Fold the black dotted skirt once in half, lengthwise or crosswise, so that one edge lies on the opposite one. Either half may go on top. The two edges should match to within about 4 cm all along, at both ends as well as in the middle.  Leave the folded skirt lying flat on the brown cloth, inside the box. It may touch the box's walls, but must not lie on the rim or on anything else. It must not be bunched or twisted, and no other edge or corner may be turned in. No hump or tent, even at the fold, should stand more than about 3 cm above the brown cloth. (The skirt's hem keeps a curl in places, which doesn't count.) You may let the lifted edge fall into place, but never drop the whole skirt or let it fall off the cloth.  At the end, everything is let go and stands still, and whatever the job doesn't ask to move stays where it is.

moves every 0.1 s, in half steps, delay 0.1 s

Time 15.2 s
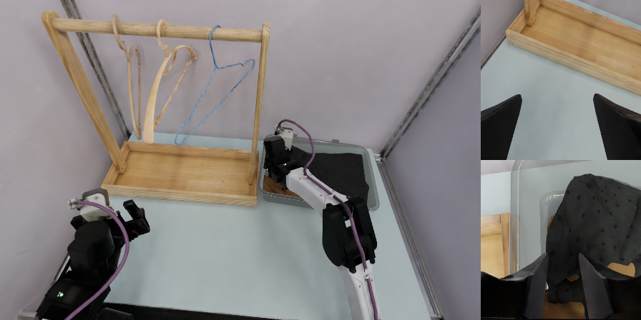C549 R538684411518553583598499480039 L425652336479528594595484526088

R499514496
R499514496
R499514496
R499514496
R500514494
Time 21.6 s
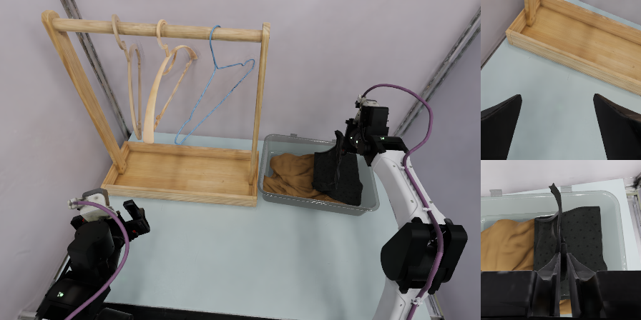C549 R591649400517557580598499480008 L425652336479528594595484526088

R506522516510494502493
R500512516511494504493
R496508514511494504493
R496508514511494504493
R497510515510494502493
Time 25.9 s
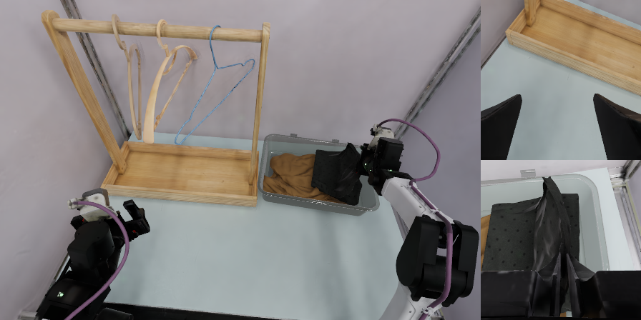C549 R609669397519551584597500478008 L425652336479528594595484526088

R511570504494492502493
R511566504494492502493
R508564503494492502493
R508562503493494504493
R510564502493494504493
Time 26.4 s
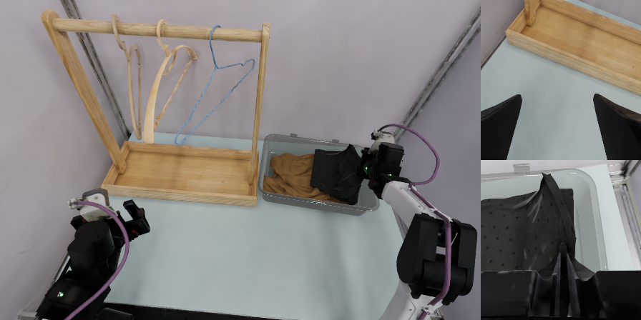C549 R611673396519550584598500478008 L425652336479528594595484526088

R508558503491494502493
R507554502493494501493
R504550502493494501493
R503546503494494502493
R501546502493494504493
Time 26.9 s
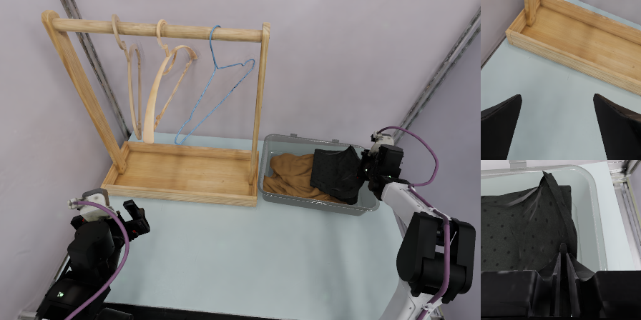C549 R612675397519551584598500478008 L425652336479528594595484526088

R503544503493494504493
R503542500493496504493
R500530500494496502493
R497510500
hold
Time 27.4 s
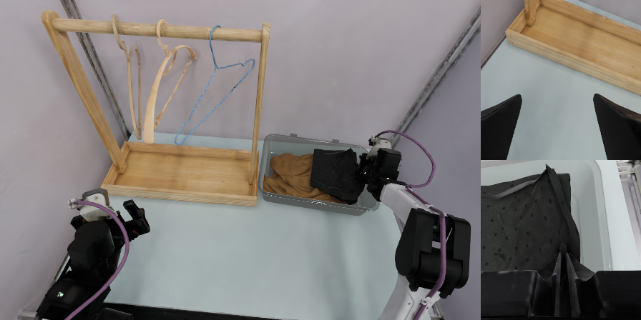C549 R613681397516553583598501480008 L425652336479528594595484526088

R499496498
R499496498
R500496497
R499496498
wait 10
R500498497500500500526
R502498499500500500526
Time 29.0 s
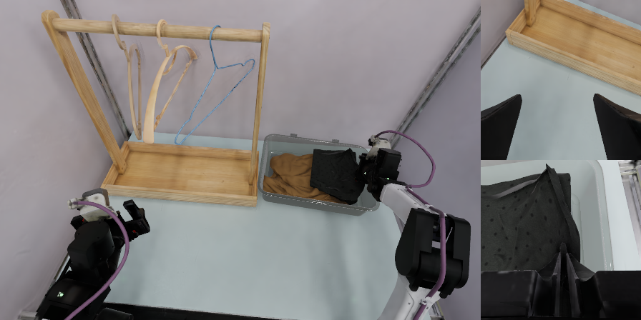C549 R612681397516553583598501481009 L425652336479528594595484526088

R502498499500500500523
hold
R500496500
R501496502
R501496502
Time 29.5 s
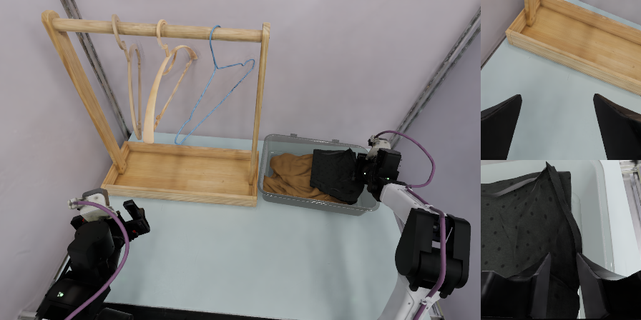C549 R612681397515554583598501481033 L425652336479528594595484526088

R500462494
R498430489
R488400476
R478374469
R462368459507502496500
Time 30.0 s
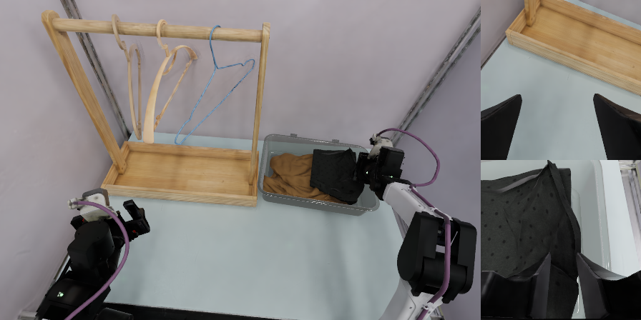C549 R611676393515556582598501481033 L425652336479528594595484526088

R448380445506502498500
R435398437
R429420429
R455464444493506501500
R480500464490508503500
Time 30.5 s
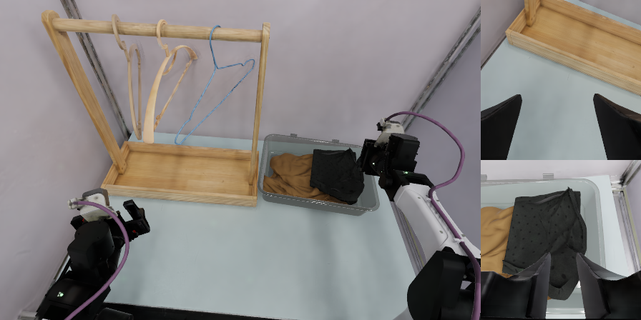C549 R600648383514548586599500485033 L425652336479528594595484526088

R500526484489510502500
R505538493489508502500
R504532499491508502500
R506526500494508502500
R504522502494506502500
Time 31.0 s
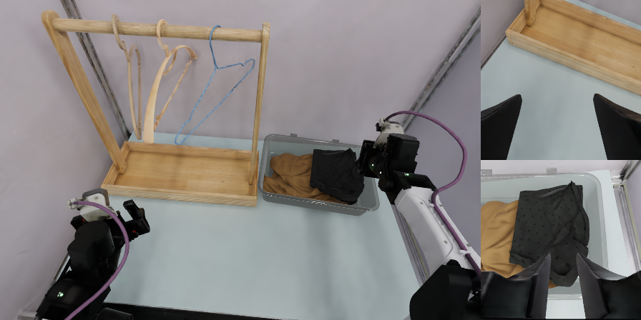C549 R599649380515551585598499483033 L425652336479528594595484526088

R503520503496504501500
R501518504
R500514503
R500506503
hold
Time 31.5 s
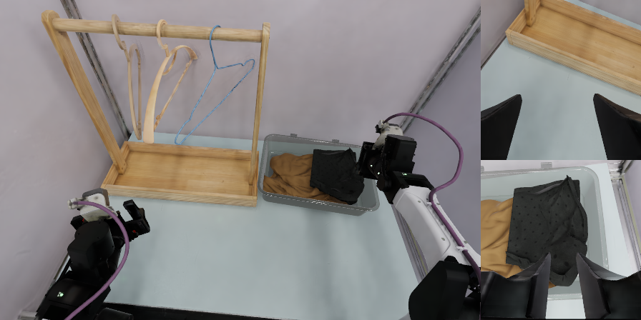C549 R600651380517553583598500480033 L425652336479528594595484526088

R498496501
R497496503
R498496501
R498496501
R498496501
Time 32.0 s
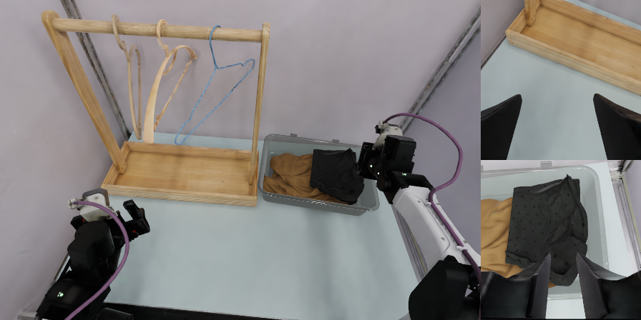C549 R600652380517553583598500480033 L425652336479528594595484526088

R498496501
R498496501
R498496501
R498496501
R498496501
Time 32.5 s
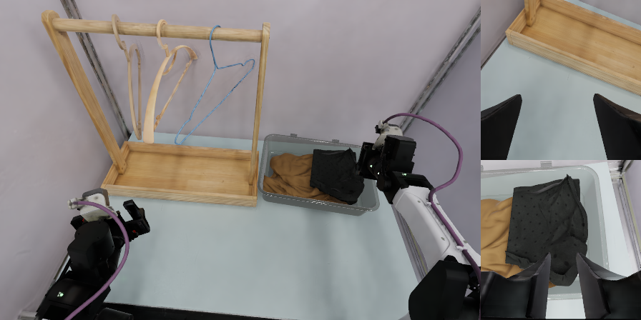C549 R600652380517553583598500480033 L425652336479528594595484526088

R498496501
hold
hold
hold
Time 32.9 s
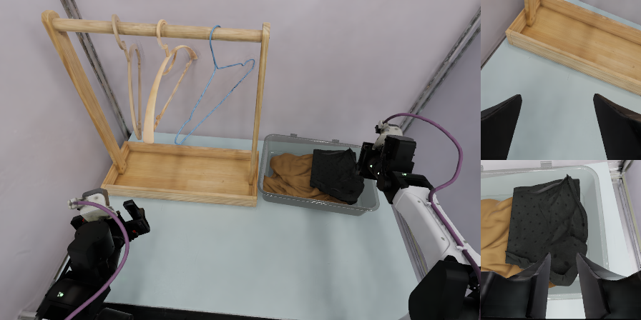C549 R600652380517553583598500480033 L425652336479528594595484526088

done
